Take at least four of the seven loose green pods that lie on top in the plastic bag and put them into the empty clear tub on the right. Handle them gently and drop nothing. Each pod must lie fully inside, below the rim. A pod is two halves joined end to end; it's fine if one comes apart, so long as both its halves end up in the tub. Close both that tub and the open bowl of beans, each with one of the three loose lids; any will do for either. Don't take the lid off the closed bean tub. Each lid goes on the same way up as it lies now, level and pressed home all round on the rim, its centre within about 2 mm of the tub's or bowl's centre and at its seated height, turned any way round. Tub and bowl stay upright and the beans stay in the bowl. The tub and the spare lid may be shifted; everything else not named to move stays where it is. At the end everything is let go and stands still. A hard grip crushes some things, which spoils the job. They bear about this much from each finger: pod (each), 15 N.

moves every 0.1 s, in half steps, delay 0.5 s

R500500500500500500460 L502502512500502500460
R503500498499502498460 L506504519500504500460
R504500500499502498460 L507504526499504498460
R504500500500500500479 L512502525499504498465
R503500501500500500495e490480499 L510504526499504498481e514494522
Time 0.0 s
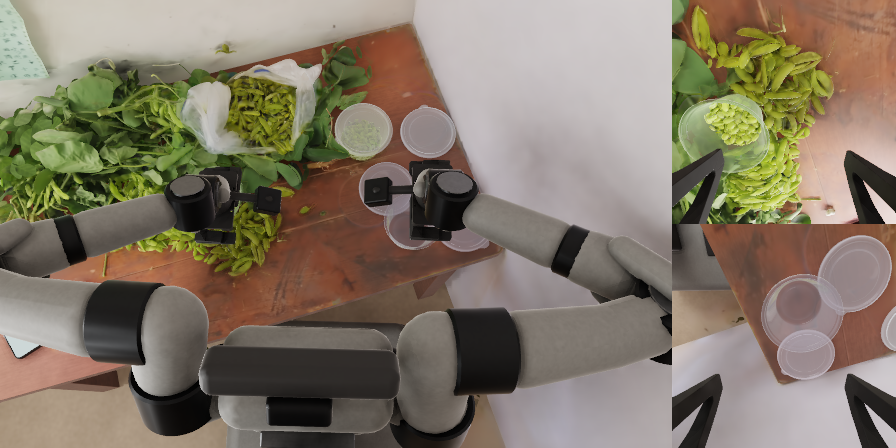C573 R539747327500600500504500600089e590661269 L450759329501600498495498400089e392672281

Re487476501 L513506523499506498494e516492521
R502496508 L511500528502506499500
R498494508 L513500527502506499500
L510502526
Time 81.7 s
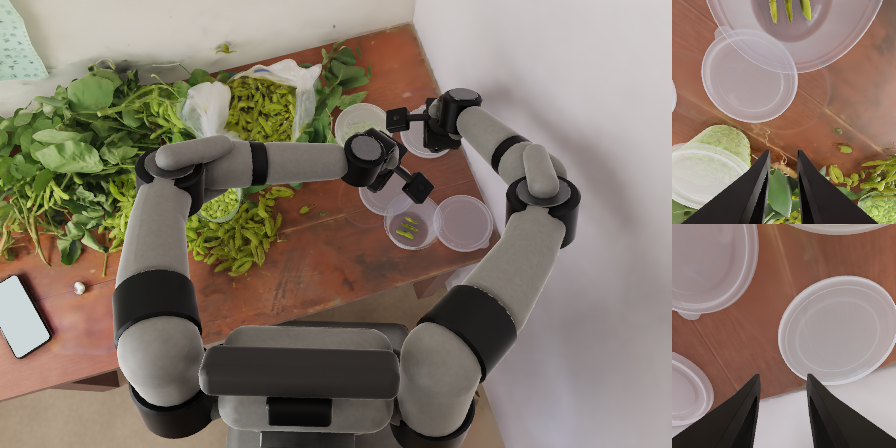C573 R552782376500600500504500600033e565678305 L518768351496600501440499420020e444685318

R500500504 L474498523504506500500
R500500504 L472500524
R500500504 L473500522503504501500
L477500520502506499500
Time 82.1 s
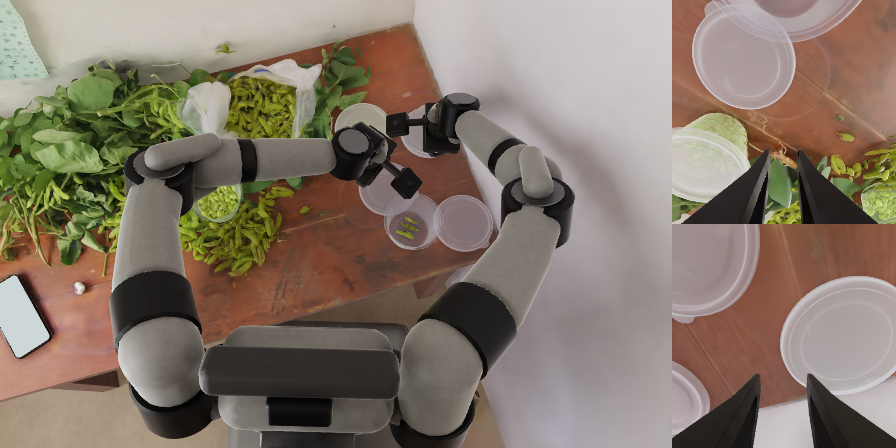C573 R552785376500600499503501600033e564680306 L513768354495600502439498421020e441684317

L474498523504506500500
L479498523
L482500521504504500500
L482500521503506498500
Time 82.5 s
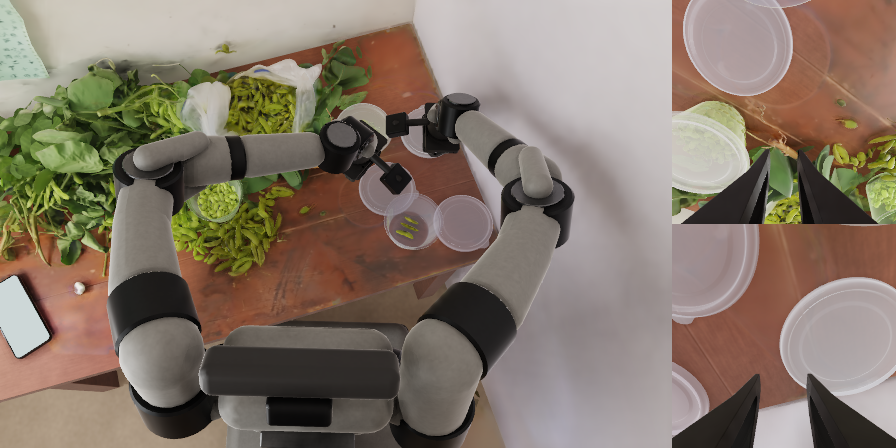C573 R552785376500600499503501600033e564681306 L508768357495600502436498423020e438683317

L475498525
L472498527504504500500
L475500525504504500500
L478500526504504500500
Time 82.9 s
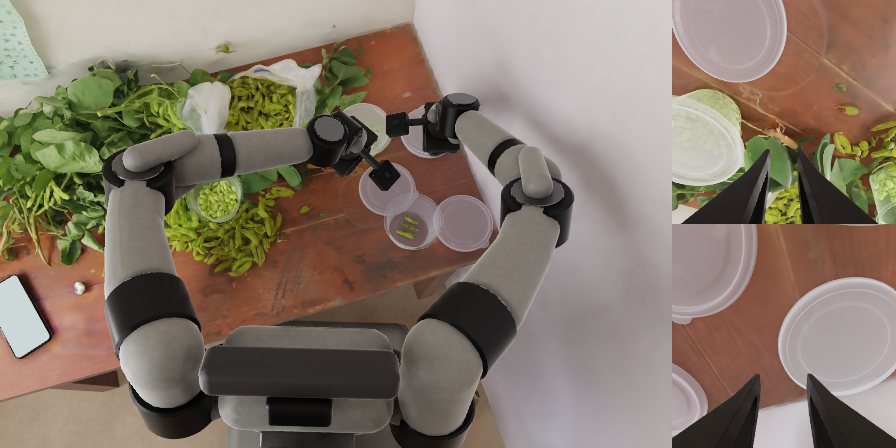C573 R552786376500600500503500600033e564681306 L504768359495600502434498425020e435682316

L476498527504504500500
L482498521
L482498521504504500500
L482498521503506498500
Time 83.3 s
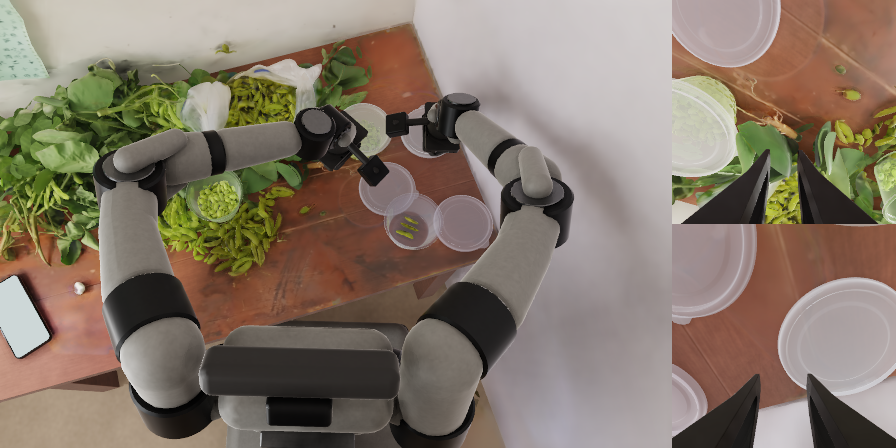C573 R552786376500600500503500600033e564681306 L499768362494600502432498427020e433681316

L475498525503506498500
L472500527504504500500
L474500523504504500500
L479498523504506500500
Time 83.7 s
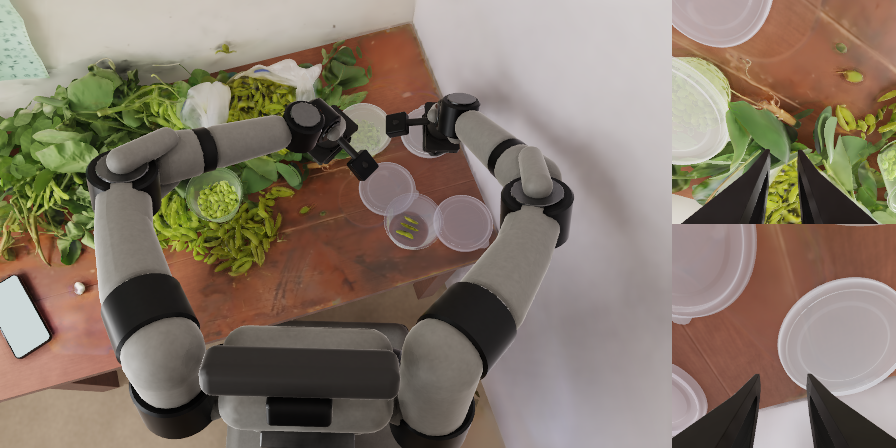C573 R552786376500600500503500600033e564681306 L495769365493600503431498428020e431680315

L477498524504506500500
L482498521
L481498520
L480498522503504498500
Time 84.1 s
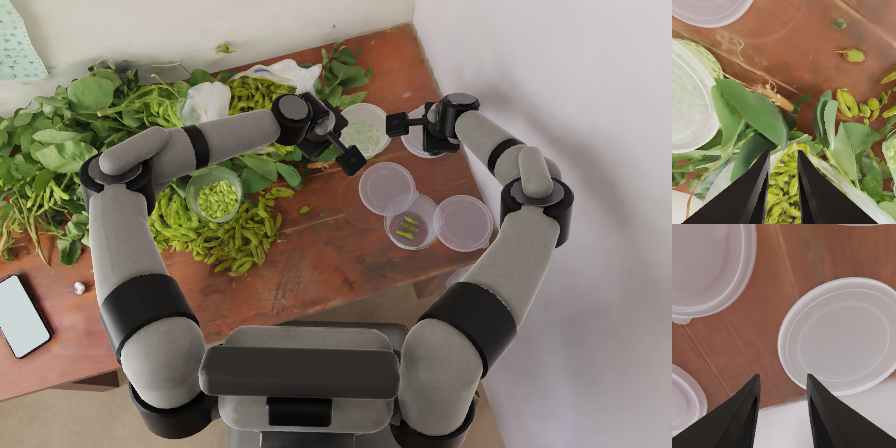C573 R552786376500600500503500600033e564681306 L490769368493600503429497430020e429680314

L475500525503506498500
L472502524504506500500
L475502521504504500500
L477500520503504498500
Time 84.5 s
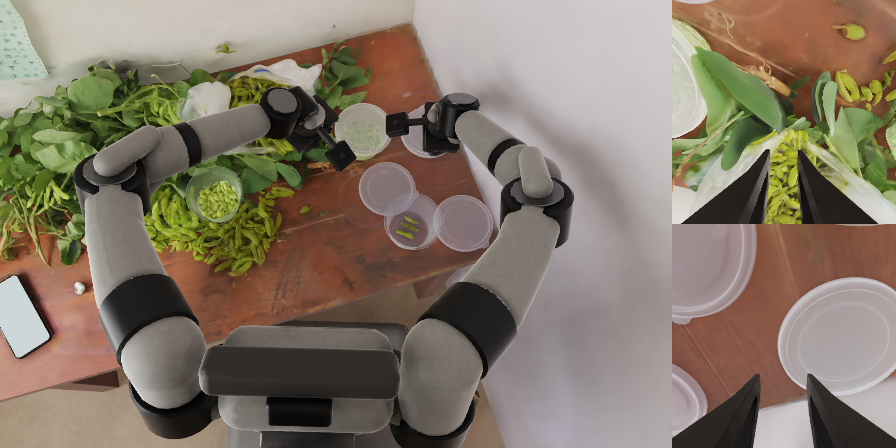C573 R552786376500600500503500600033e564681306 L486769371492600504427497432020e428680314

L476500523503506498500
L481500520
L482502517
L483502519503506498500
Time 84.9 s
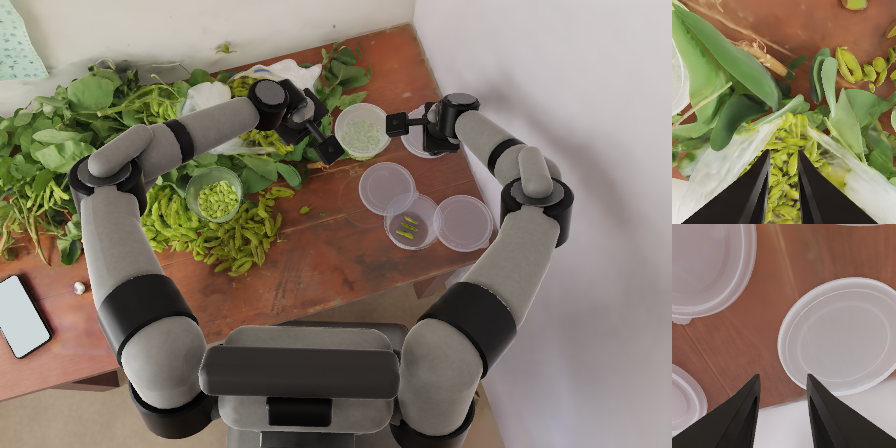C573 R552786376500600500503500600033e564681306 L481769375492600506425498434020e426679314

L475504521504506500500
L474504519
L480504518502504499500
L484504516
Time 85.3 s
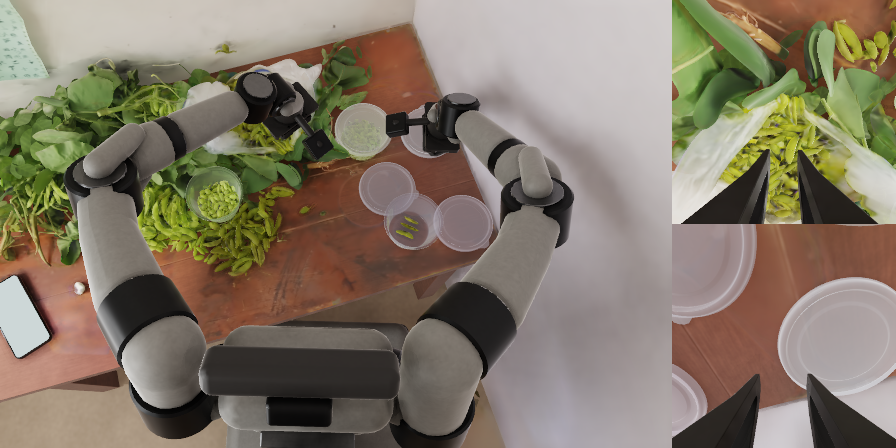C573 R552786376500600500503500600033e564681306 L476768378492599507424498435020e425679313

L485504515503504498500
L491504512
L486504512
L490508510502504499500
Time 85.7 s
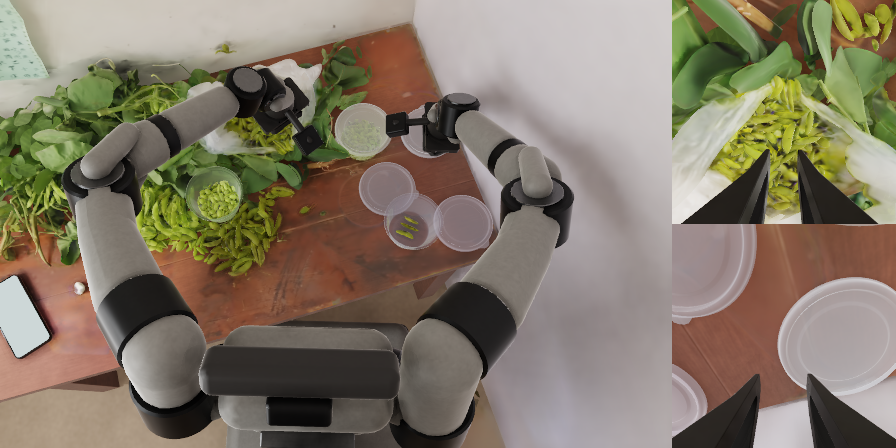C573 R552786376500600500503500600033e564681306 L471768381491599508422498437020e425679313

L495512507
L500514504
L506514503
L508512502
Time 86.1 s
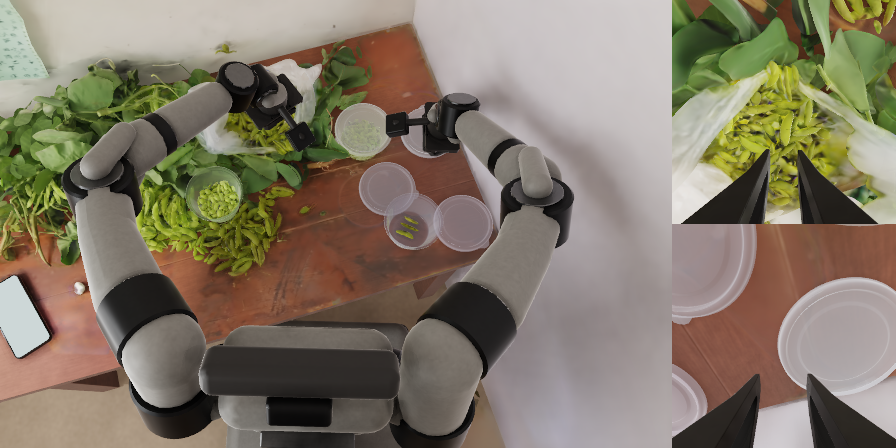C573 R552786376500600500503500600033e564681306 L468769384492599509421499439020e425679313

L506510503
L505510504
L505512504
L505512504
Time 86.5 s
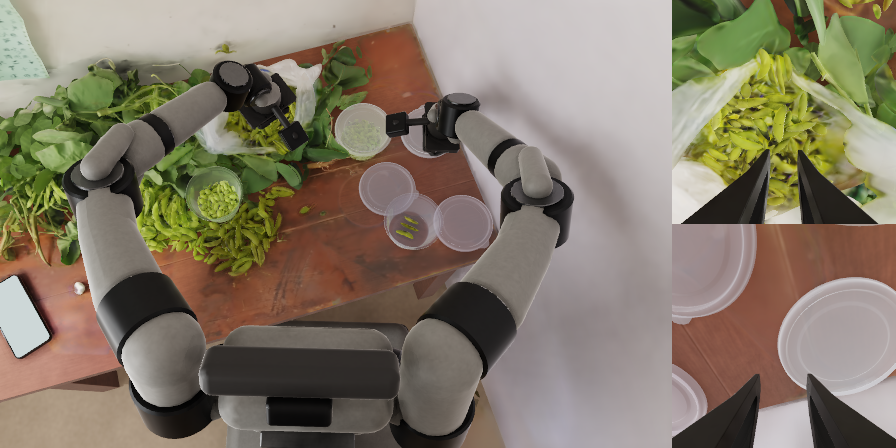C573 R552786376500600500503500600033e564681306 L466771385491599509421498439020e425680313

L505512504
L505510504
L506510503
L506510503
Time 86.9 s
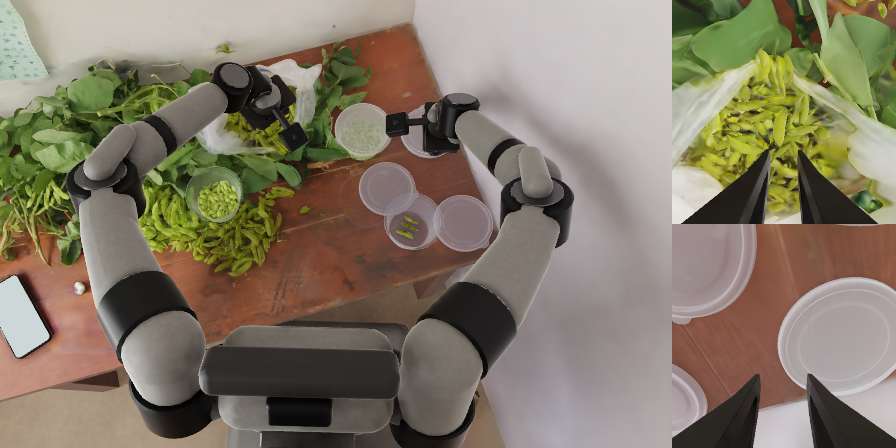C573 R552786376500600500503500600033e564681306 L465773385491599509421498439020e425681313

L506510503
L506506503
L506504503
L506502503
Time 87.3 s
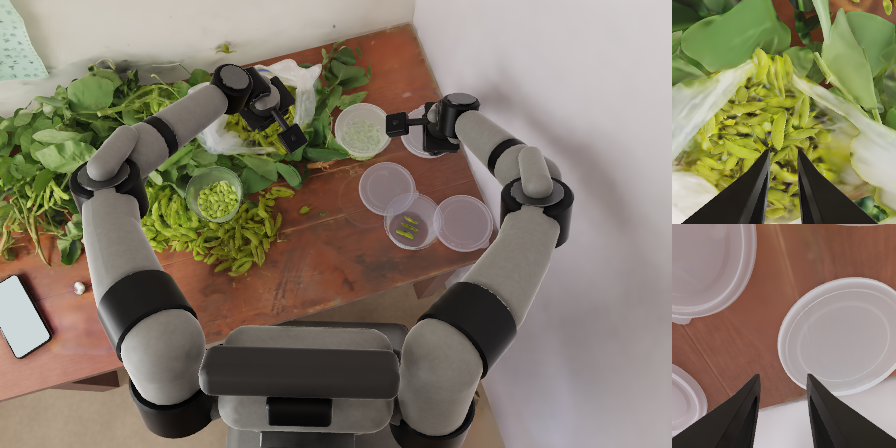C573 R552786376500600500503500600033e564681306 L465774385491599509421498439020e426683314

L506502503
L508502502
L508500502
L505500502
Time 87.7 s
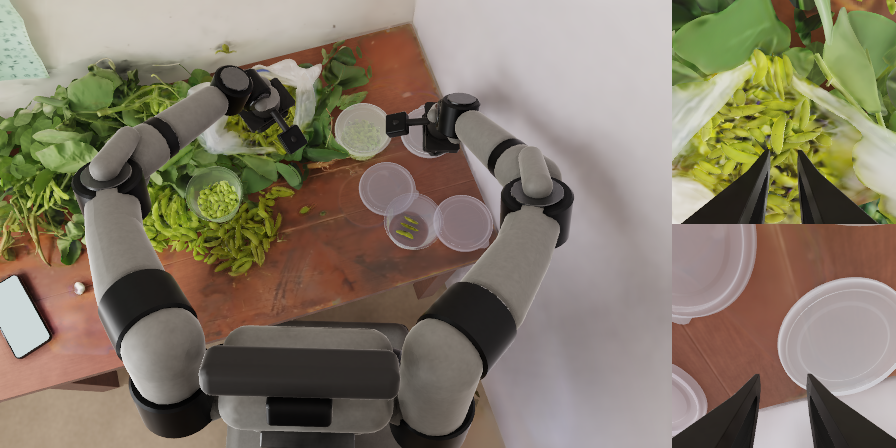C573 R552786376500600500503500600033e564681306 L465776385491599509421498439020e426684314

hold
hold
hold
hold
R496510500 L500512500
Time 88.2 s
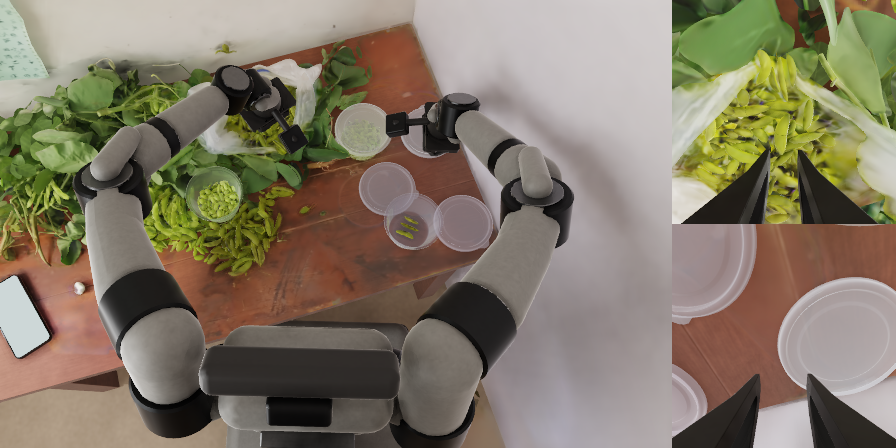C573 R552786376500600500503500600033e564681306 L465776386492599509420499439020e426684314

R492522502 L501522502
R489530501 L502530499
R490524499 L503522498
R494522501 L503520501
R499526503 L499524503
R499522498 L498520501
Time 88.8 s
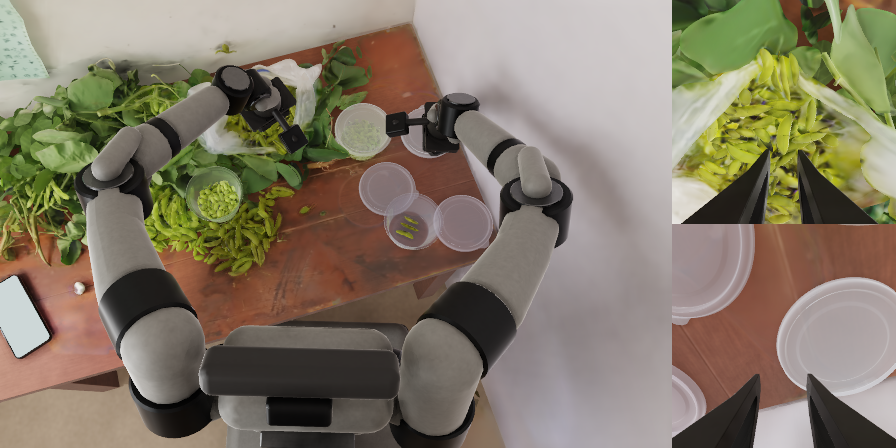C573 R552786377500600500503500600033e564681306 L465777386492599510420500440020e427684314

R497520495 L501518497
R498514501 L503512501
R499510503 L501510502
R497510499 L499510498
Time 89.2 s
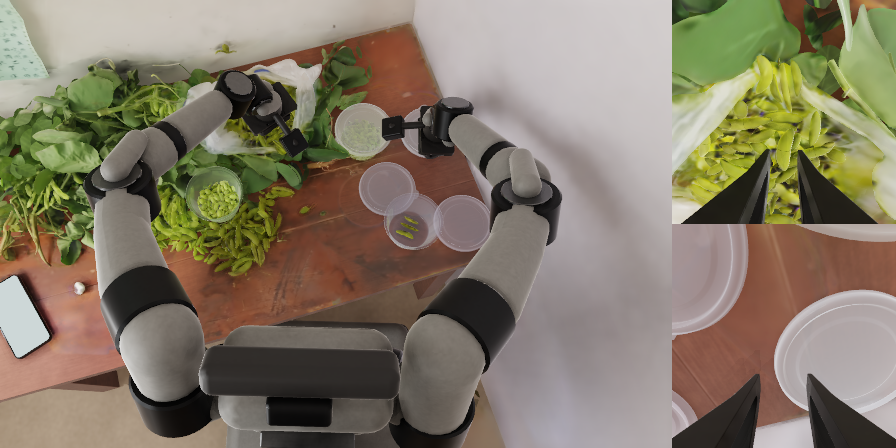C573 R551791377500600500503500600033e562685307 L465782387492599510420500440020e429687315

R498506501500500500466 L500506500500500500489
R500502500500500500466 L500502500500500500489
R500500500500500500481 L500502500500500500493
R500500500500500500487
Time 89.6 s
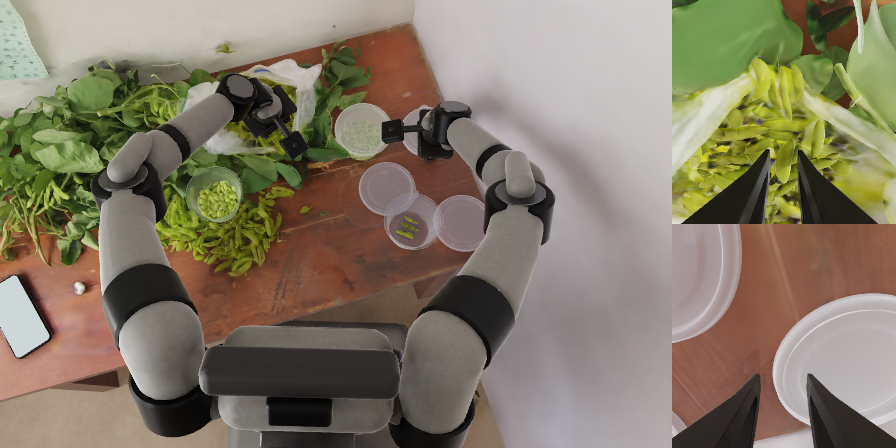C573 R551795377500600500503500600033e561687308 L465785387492599510420499440020e430689315

R500500500500500500487
R500498500500500500487 L499502498
L501494497
L501486497
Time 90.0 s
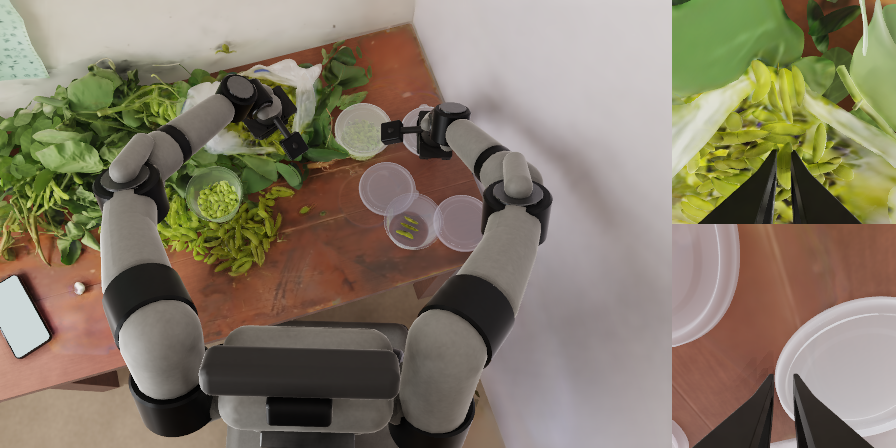C573 R551796377500600500503500600013e560688308 L465786387492599510420500440010e430690315

R500498500 L501474497
R498496501 L501470493498496501500
R498494501 L496464497499494503500
R496494500 L495466496499494503500
R493494499 L495468496499494503500
R494494501 L494474497
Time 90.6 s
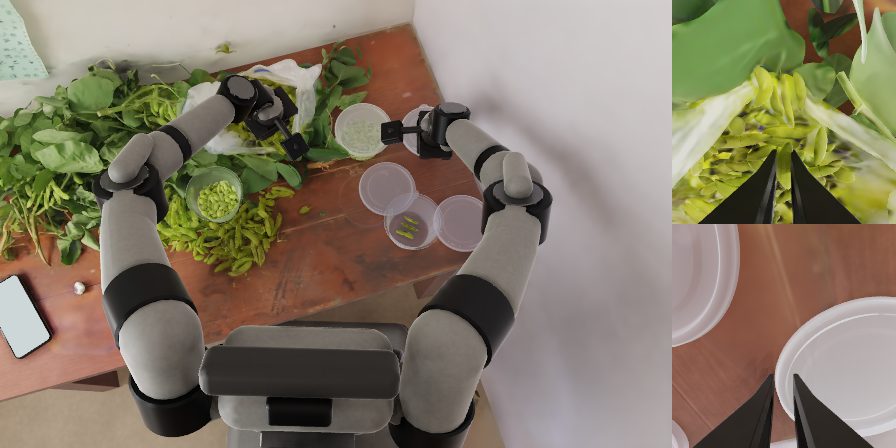C573 R551796377500600500503500600013e560688308 L467785386493599509420500441010e430689315

R495490503 L497476495497494502500
R497488502 L501474490496490500500
R495484503 L506470490496488500500
R495484503 L506470490498490501500
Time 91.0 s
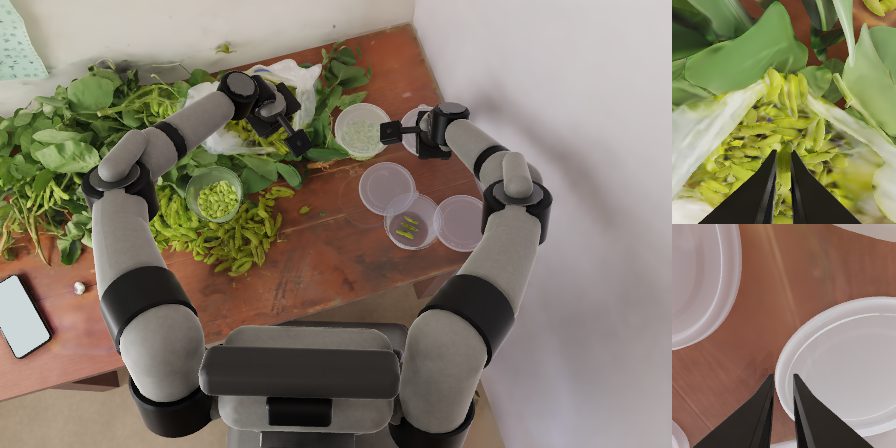C573 R550796377500600500503500600013e560688308 L468779385494599509421501439010e428686314

R498484501 L503472489498490501500
R501486497 L504472486497488502500
R501488497 L503472489497488502500
R501490497 L501480493497492502500
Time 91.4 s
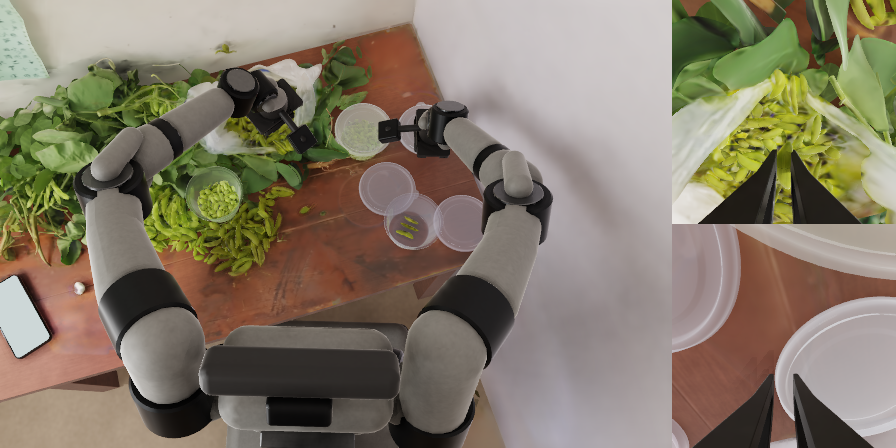C573 R549794378500600500502500600013e560688308 L470775384495600507424501436010e426684314

R501482497 L494490494
R500474496 L491496496
R502466499 L492498498
R503464498 L492498498
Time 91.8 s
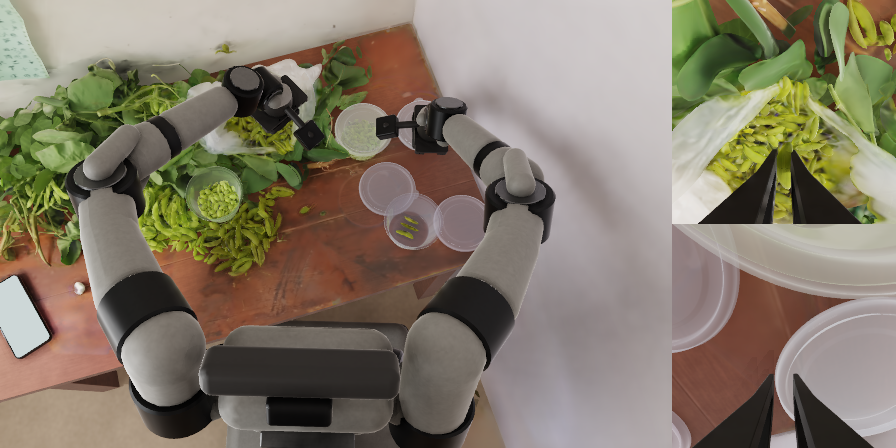C573 R548792379499600501502499600013e560686308 L473770382495600506428501431010e425681313

R503468498 L494496497
R503470496 L495498498
R503480496 L497498499
R504482495
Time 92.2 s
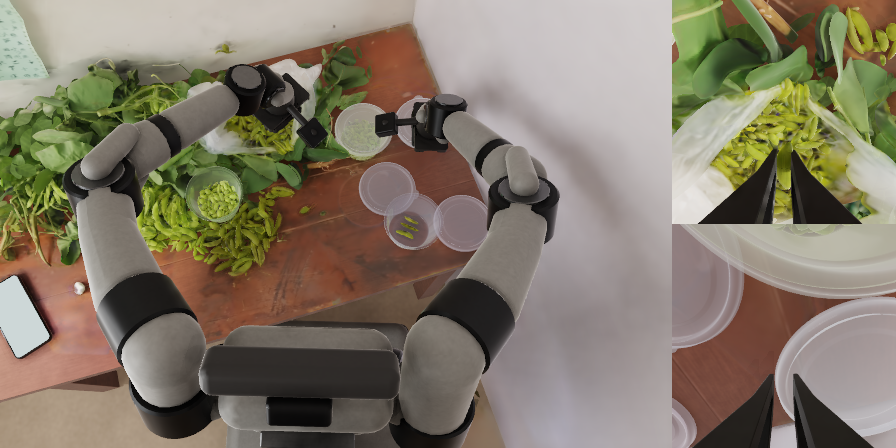C573 R547788379499600501502499600013e561684308 L473768382496600506429501429010e425680313

R503482494
R502480495
R503480496
R503482494
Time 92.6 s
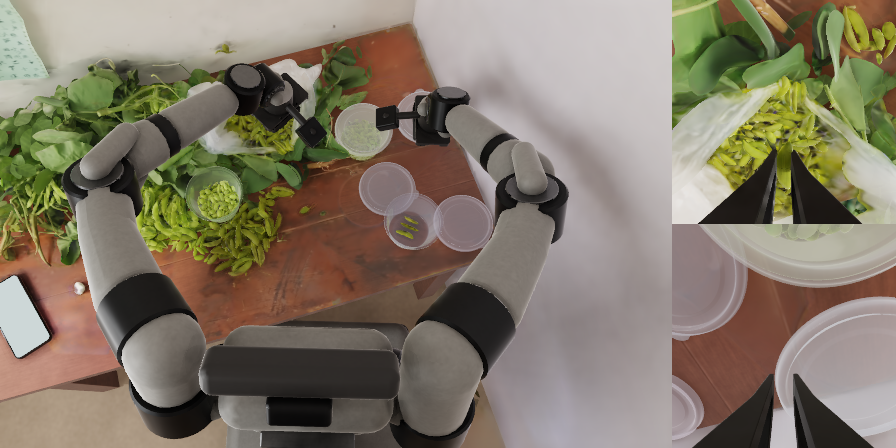C573 R547783379499600501502499600013e562680307 L472768382495600505430500429010e425680313

R503484494
R504486495
R503486496
R502488495
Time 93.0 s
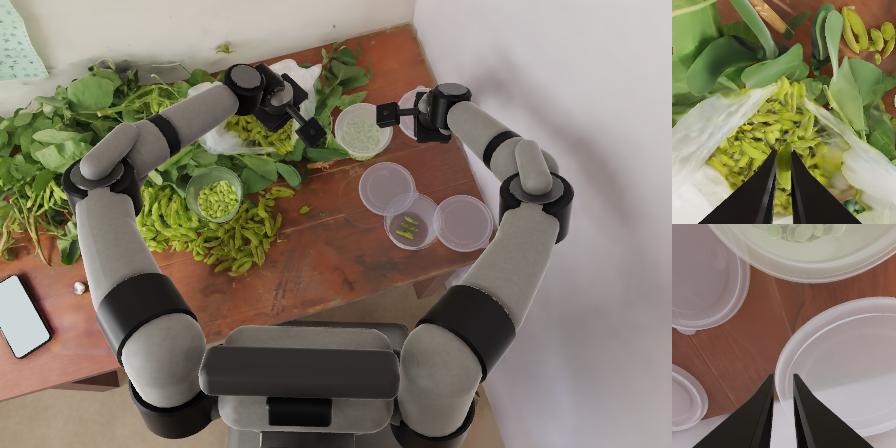C573 R547779379499600501502499600013e563678306 L472768381494600505430499429010e425680313

R502488492
R503488494
R503488494
R502488495
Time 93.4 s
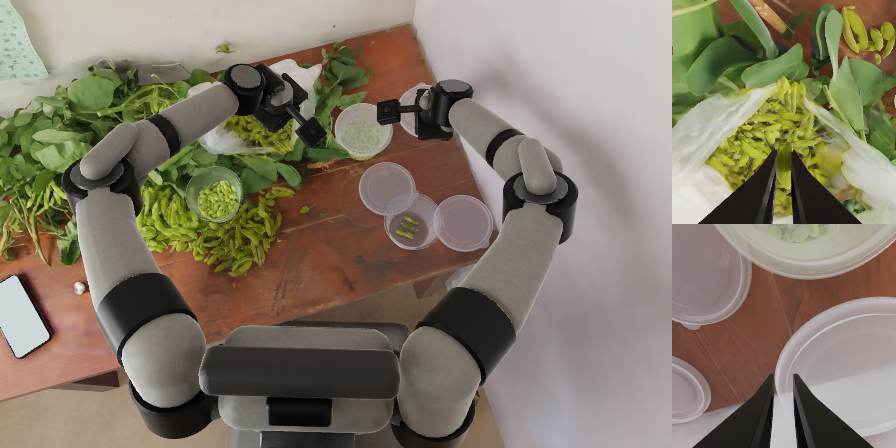C573 R547777379499600501502499600013e564676306 L472768381494600505430499429010e425679313

R502488495
R503488494
R503488494
R503488494
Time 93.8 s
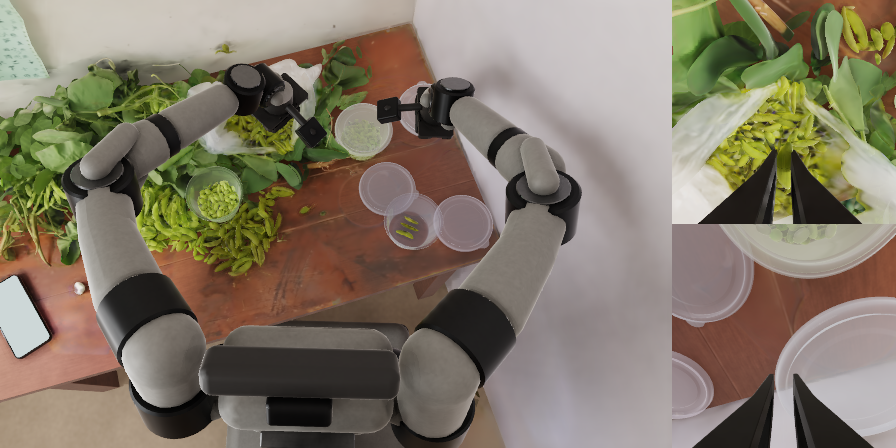C573 R547775379499600501502499600013e564674305 L472768381494600505430499429010e425679313

R502490495
R502494495
R503498494
R501500493
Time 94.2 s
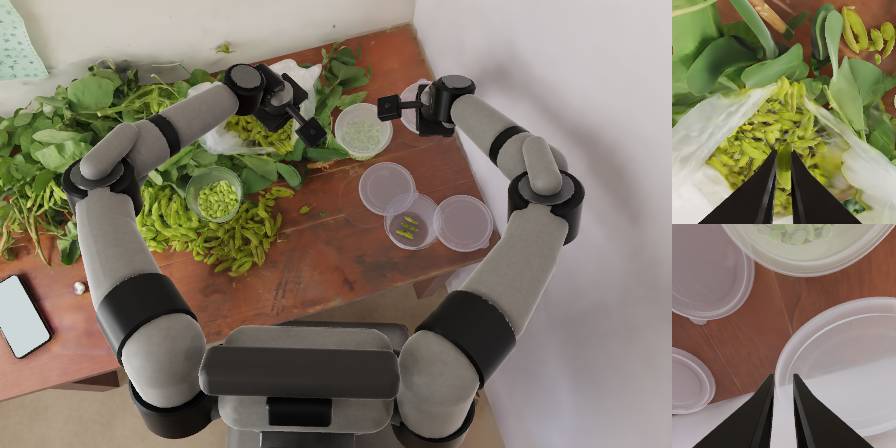C573 R547773379499600502502499600013e564673305 L472768381494600505430499429010e425679313

R501500493
R501498497
R502498499
hold
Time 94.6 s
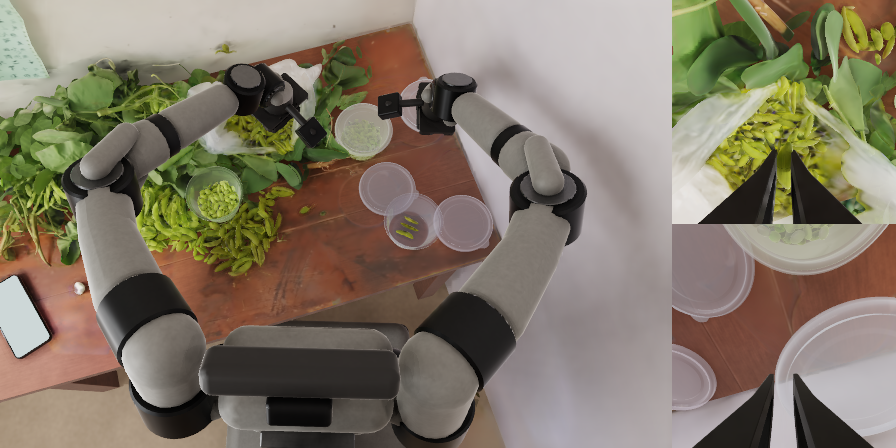C573 R547771379500600502502498600013e564672305 L472768381494600505430499429010e425679313

hold
hold
hold
R496494505 L510500492
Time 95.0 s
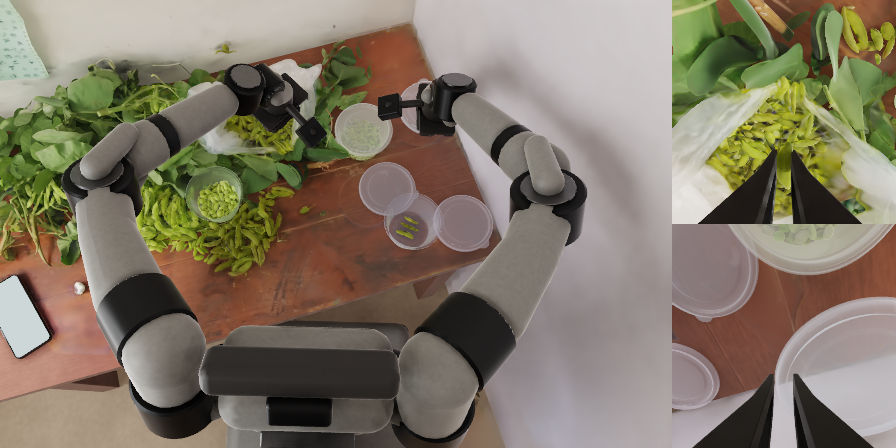C573 R547771379500600501503499600013e565672304 L472768381494600505430499429010e425679313

R492488511 L517502486
R491482517 L526502481499502498500
R491482517 L527500483
R488480520 L528500484
R489480522 L528500484
R489480522 L530500484499504498500
R488480520 L531500483
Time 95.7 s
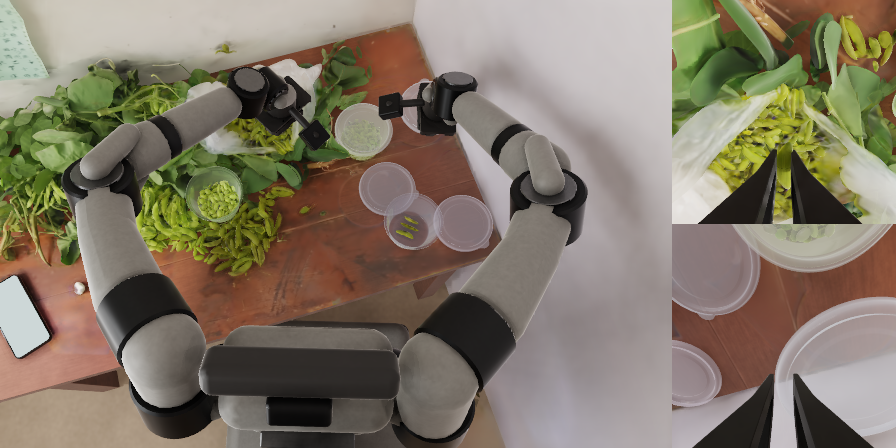C573 R547771378500600499503501600013e564672305 L474768380494600505430499429010e425679313

R488480520 L530500484
R491480521 L531500481
R492480523 L531500481
R491480521 L530500484
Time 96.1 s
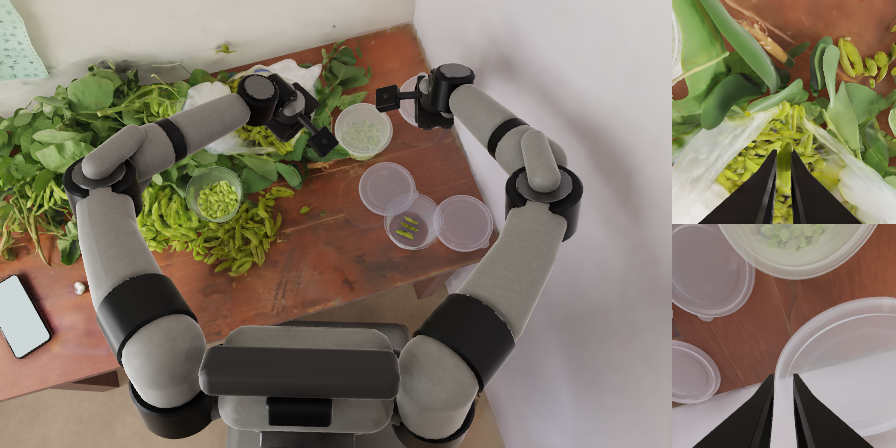C573 R546768381500600499503501600013e563671305 L478768376495600504430499429010e425679313

R489478522 L530500484
R488480520 L531500483499504498500
R489480522 L531500481
R490480519 L529500482
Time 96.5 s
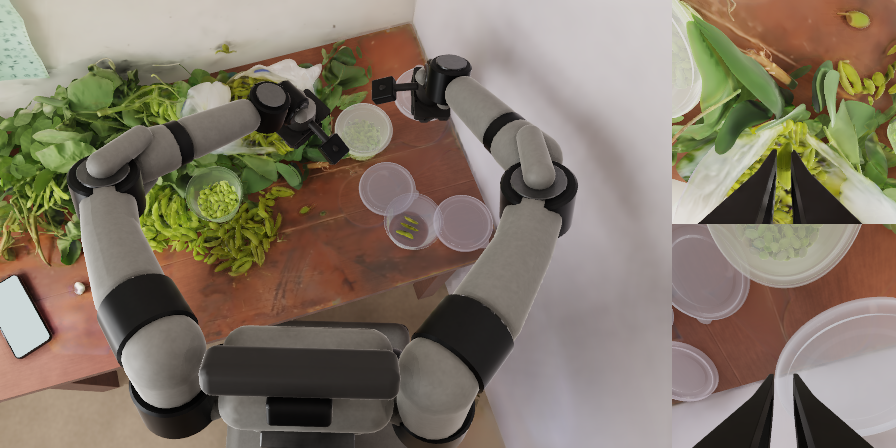C573 R544765383500600499503501600013e561670306 L483768373495600504429499429010e426680313

R494486515 L529502482
R497492511 L531500481
R499498507 L531500481
R498498505 L531500481499502498500
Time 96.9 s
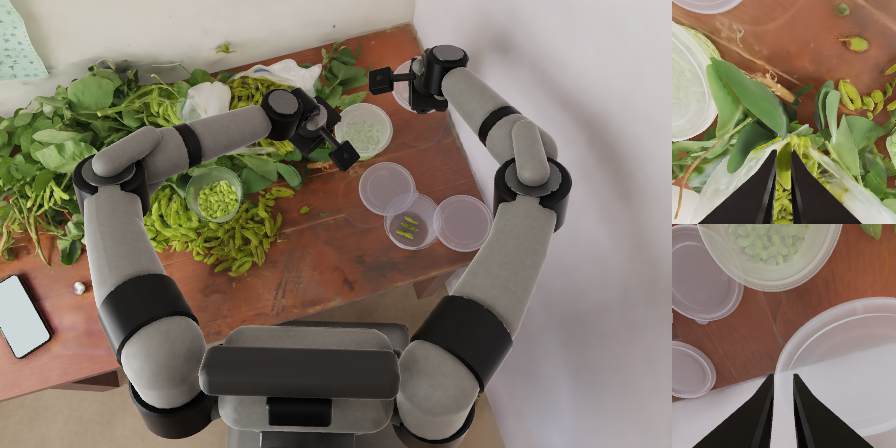C573 R542761386500600499504501600013e559669307 L488768370496600504429500430010e428680314

R498498505 L531500483
R498498505 L531500481
L530502479499504498500
L530502479
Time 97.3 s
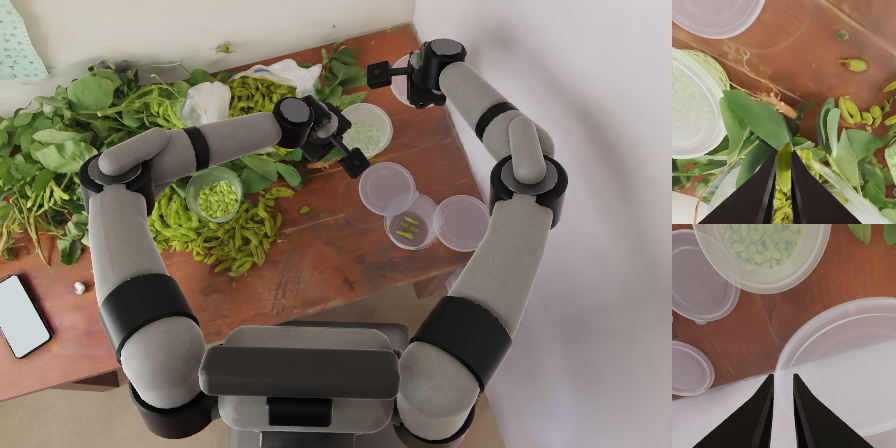C573 R542759388500600499504501600013e558669308 L493769366496600504428500430010e429680314

L529502482
L531502481
L532500480
L532500480497502499500
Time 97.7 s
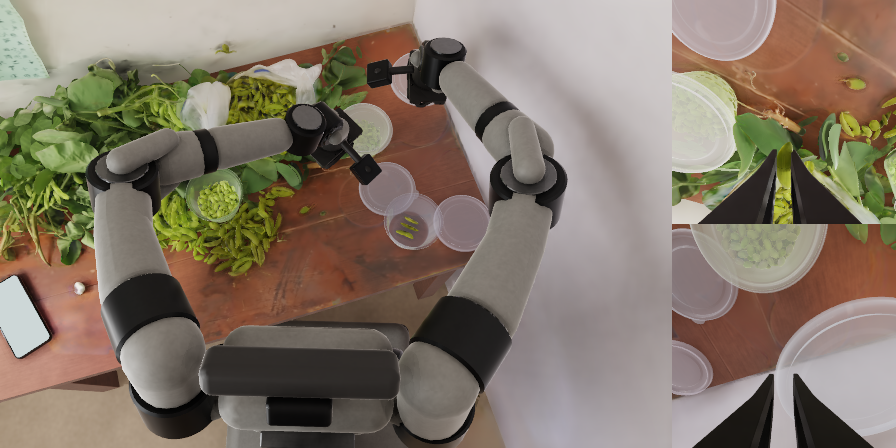C573 R542759388500600500504500600013e558669308 L498769363496600504428500431010e431681315

L531500481
L531502481
L530504479499502498500
L530504476
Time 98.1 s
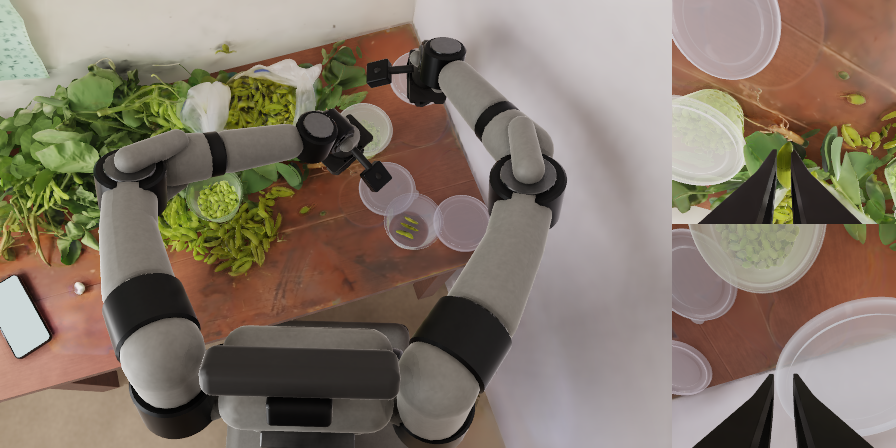C573 R542759388500600500504500600013e557669308 L503768360497600504427500431010e433681316

L530502479
L530502479
L531502478499504498500
L531502478
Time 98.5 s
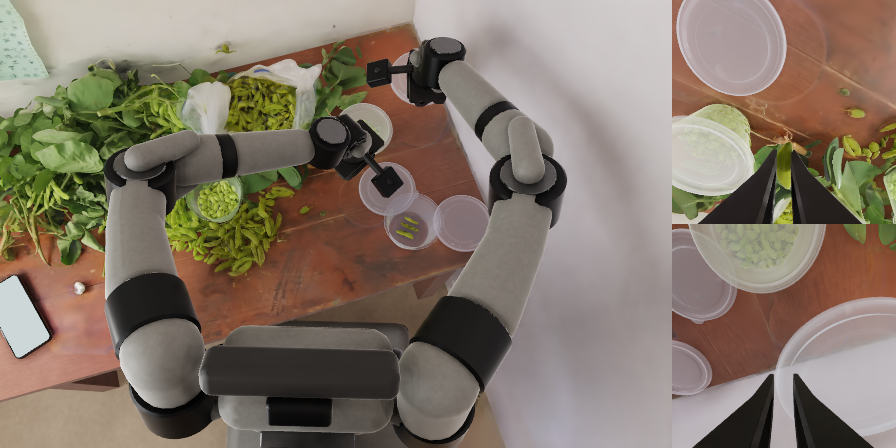C573 R542759388500600500503500600013e557669308 L508768357497600503427500431010e436682316

L530502479
L530502479
L531502478
L531502478499504498500
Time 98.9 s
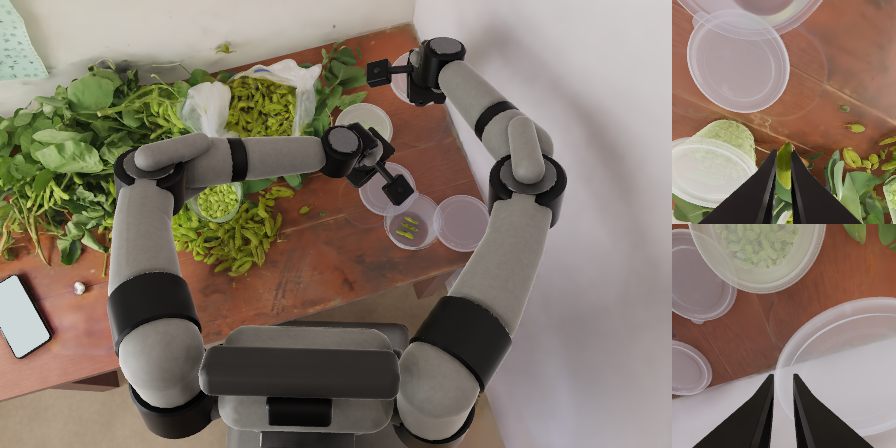C573 R542759388500600500503500600013e557669308 L513768353497600503427500432010e439683317

L532502480
L530502479
L530502479
L529502482499502498500
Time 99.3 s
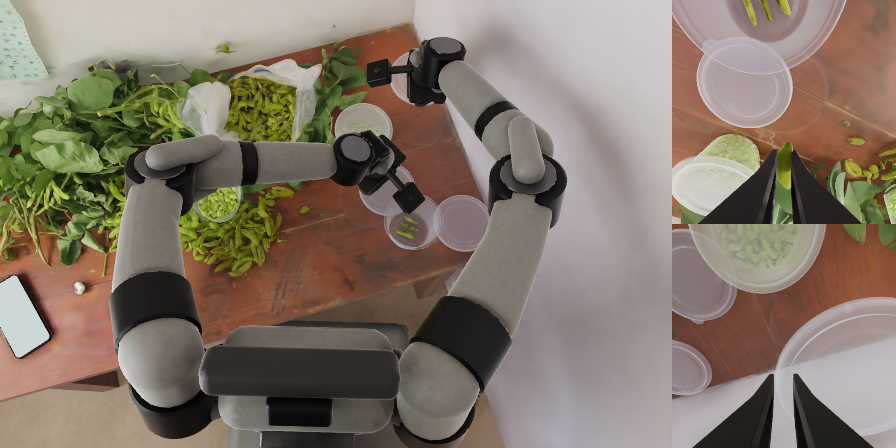C573 R542759388500600500503500600013e557669308 L518769350497600503426500432010e442684318

L529502482
L529502482
L529504482
L530504484
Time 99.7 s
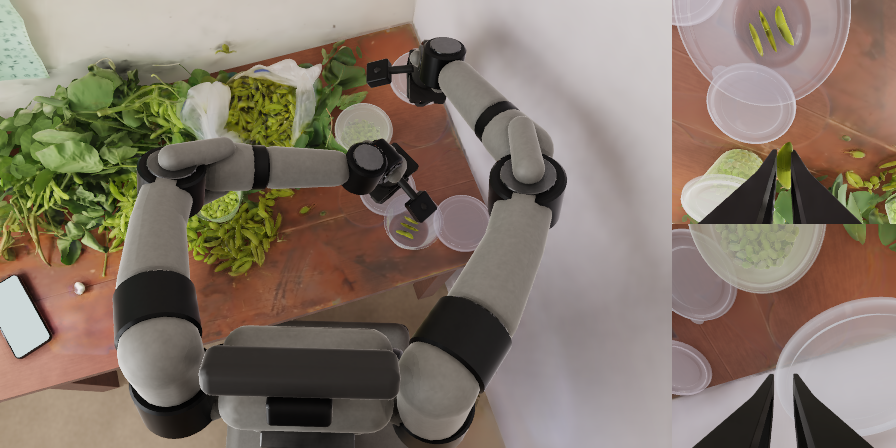C573 R542759388500600500503500600013e557669308 L523769346498600502425500433010e445685318

L528506484499502498500
L527506483
L527510483
L528510484
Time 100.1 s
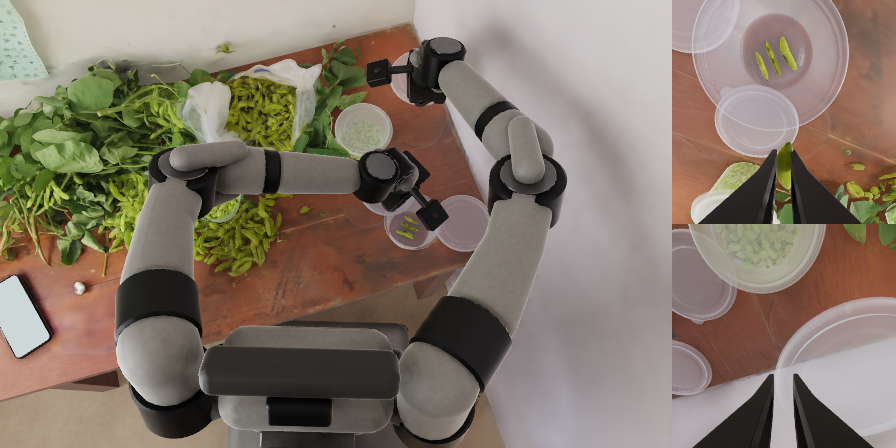C573 R542759388500600500503500600013e557669308 L528769342499600501425500434010e449686318

L530508484
L528508484500502500500
L530508484
L521506488
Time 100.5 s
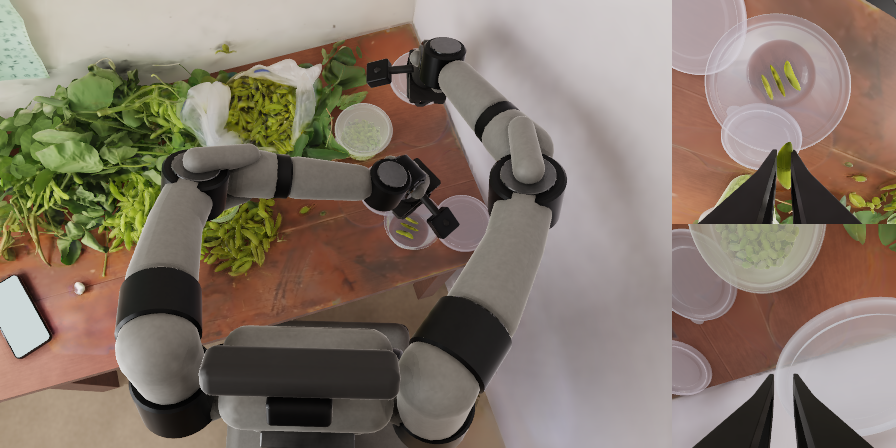C573 R542759388500600500503500600013e557669308 L533770338500600501424500435010e452688318

L512516493
L504526500
L503532501
L509530500
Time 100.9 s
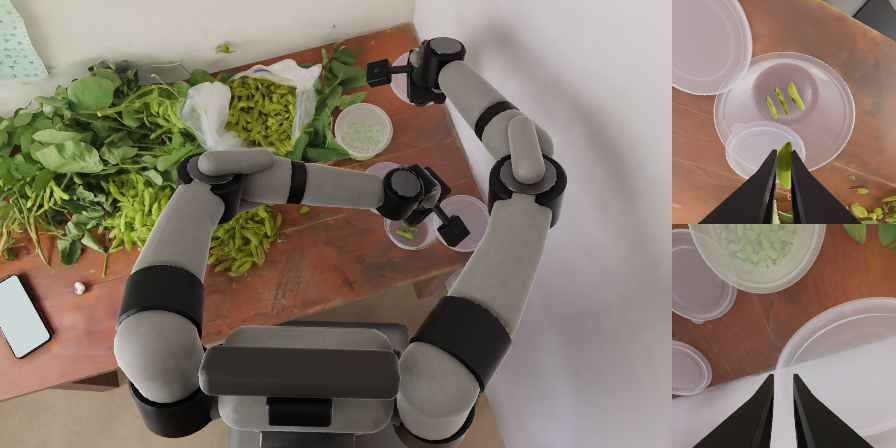C573 R542759388500600500503500600013e557669308 L538772335499600500424500435010e457690318

L513528502502502495500
L512530500502504495500
L510526501
L509526500
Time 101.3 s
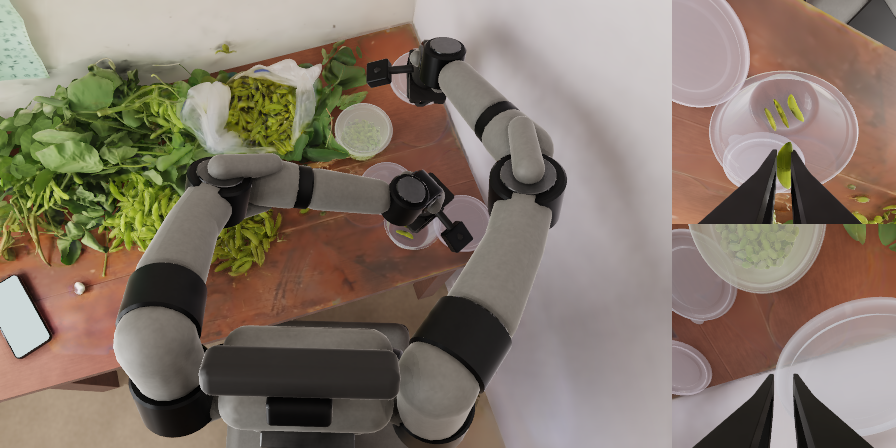C573 R542759388500600500503500600013e557669308 L539776334498600499424498435010e459692317

L513526502
L510522501
L510516501
L512514500
